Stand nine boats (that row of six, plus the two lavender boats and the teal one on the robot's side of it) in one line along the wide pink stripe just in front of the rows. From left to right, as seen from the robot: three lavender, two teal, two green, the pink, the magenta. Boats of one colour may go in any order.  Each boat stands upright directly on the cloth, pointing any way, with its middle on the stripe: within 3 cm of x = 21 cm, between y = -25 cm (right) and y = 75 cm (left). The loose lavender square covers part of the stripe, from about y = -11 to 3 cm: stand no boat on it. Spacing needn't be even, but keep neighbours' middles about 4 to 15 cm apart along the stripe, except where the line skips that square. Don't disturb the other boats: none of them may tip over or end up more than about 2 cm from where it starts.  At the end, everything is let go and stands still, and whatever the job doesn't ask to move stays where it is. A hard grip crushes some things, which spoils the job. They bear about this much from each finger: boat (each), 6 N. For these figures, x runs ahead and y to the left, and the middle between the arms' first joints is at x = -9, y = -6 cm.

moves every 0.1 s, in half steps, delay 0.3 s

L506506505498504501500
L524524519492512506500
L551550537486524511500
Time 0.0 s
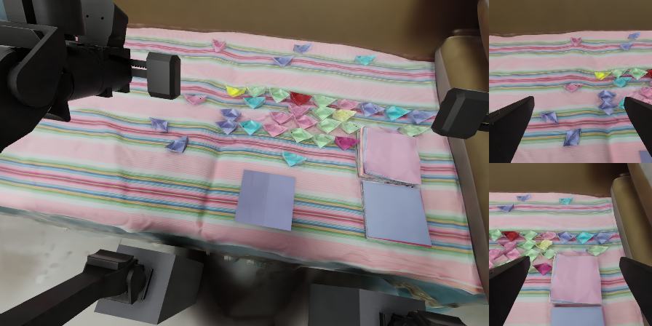C565 R592580314511564576599501484087 L454581337514564575598501481087

L572574548479536516500
L591598551473546518500
L603614547472552519500
L609630535472554519500
L608638521473554518500
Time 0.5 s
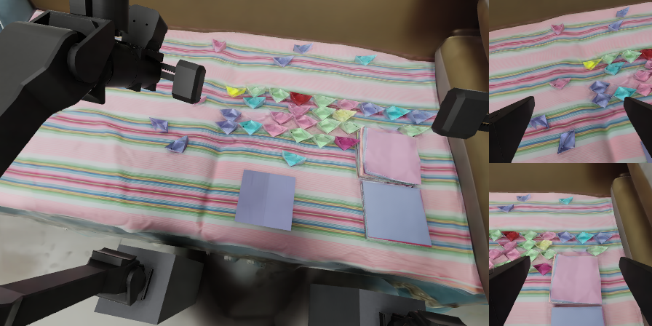C565 R592580314511564576599501484086 L465593345521574563592506462087

L602632508476550515500
L584618499478544511500
L562590493485534506500
L538556494491520504500
L514522499497508502500
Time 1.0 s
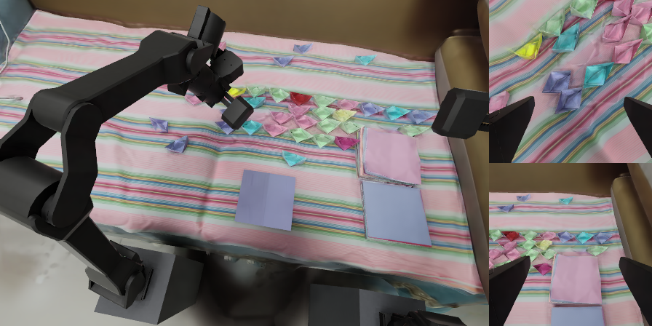C565 R592580314511564576599501484086 L491626350531590531565503424087

L504502502
hold
hold
hold
hold
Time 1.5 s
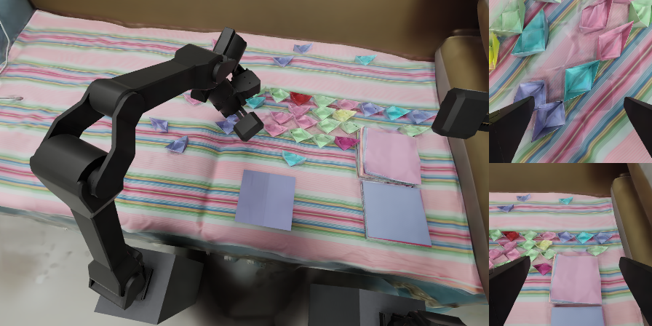C565 R592580314511564576599501484086 L498636349532592521555500416087

L507510502500506500469
L514518505500510500469
L516524505500514500482
L511516504502510499500
L508518504
L509524506
L511530504
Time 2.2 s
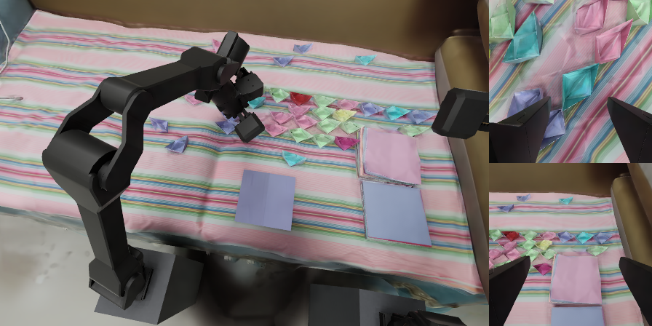C565 R592580314511564576599501484086 L500639350534592519549500413055

L511528504
L512528506
L510526507
L508522507
L505520504
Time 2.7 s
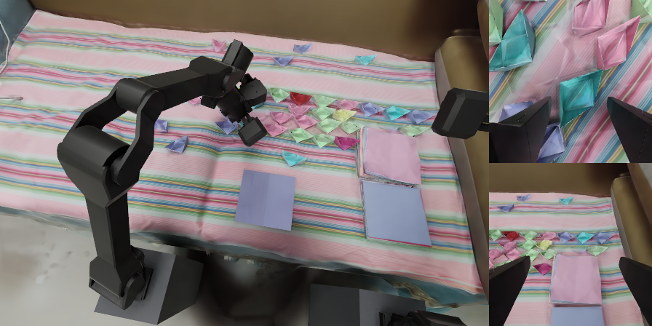C565 R592580314511564576599501484086 L503645351535592519547500412054

L504514502
L504508502
hold
L500498500
L500496500500500500491
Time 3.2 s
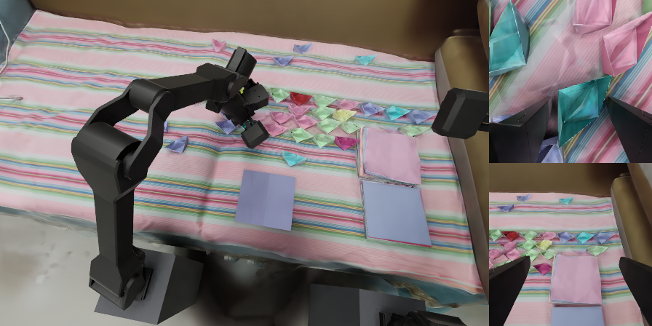C565 R592580314511564576599501484086 L504650352535592519547500412054

L500496503500498500491
L500496500500500500492
L498496501
L500494500
L500490500
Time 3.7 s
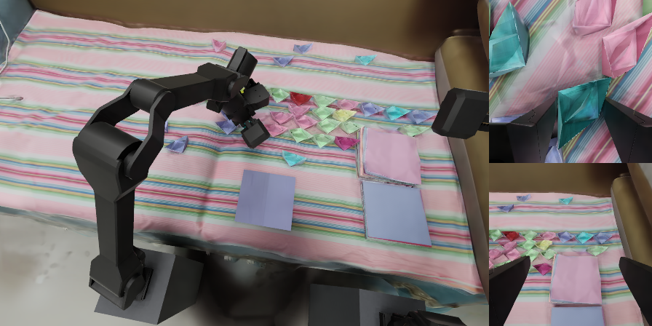C565 R592580314511564576599501484086 L504650352535592518547500412043

L500482500
L500474500
L499468498
L499468498
L500468500
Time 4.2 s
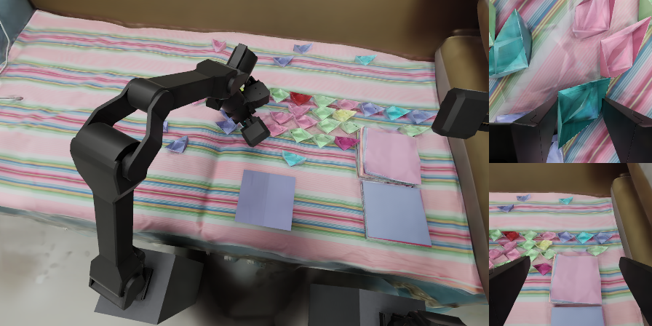C565 R592580314511564576599501484086 L504647352535592518548500412040

L500470500
L500470500
L500468500
L499478498
L500490500
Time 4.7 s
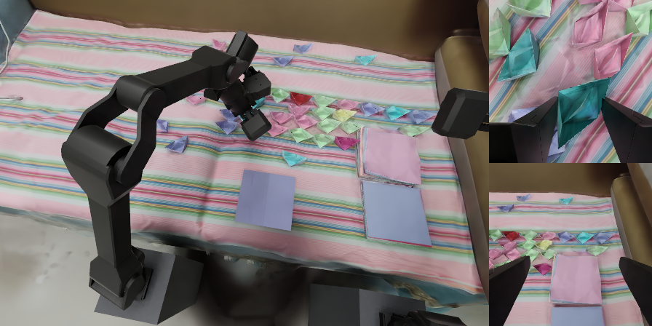C565 R592580314511564576599501484086 L504639352535592518548500412040

hold
hold
hold
hold
L487500502500496500500
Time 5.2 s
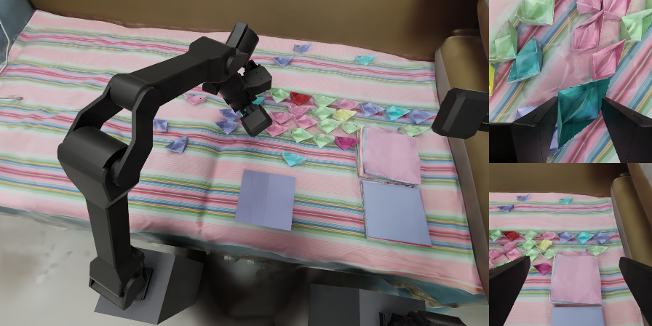C565 R592580314511564576599501484086 L504636352535592519548500412040

L452498506500486500500
L404496510500472500500
L360496508500460500500
L330500494498450501500
L314504473498444501500
L314510453500442500500
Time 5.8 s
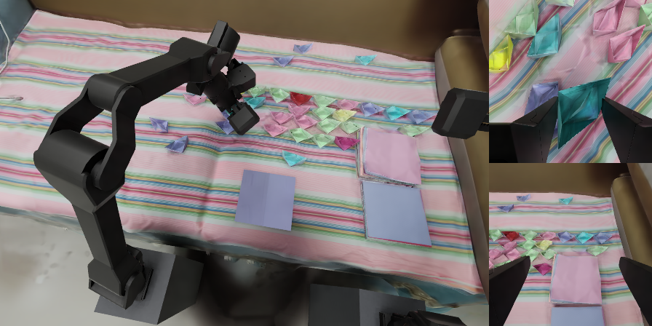C565 R592580314511564576599501484086 L496635353533592521555500416040

L323516436500440500500
L342522421499442498500
L366524416499448498500
L394524420500456500500
L429518436500466500500
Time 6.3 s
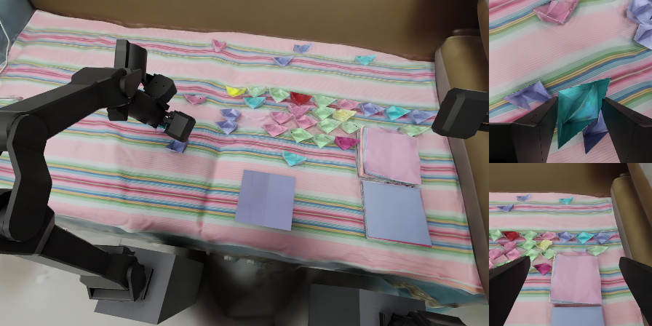C565 R592580314511564576599501484086 L447636343517592535590500456040

L460512460500478500500
L485506484500492500500
L498502497
hold
hold
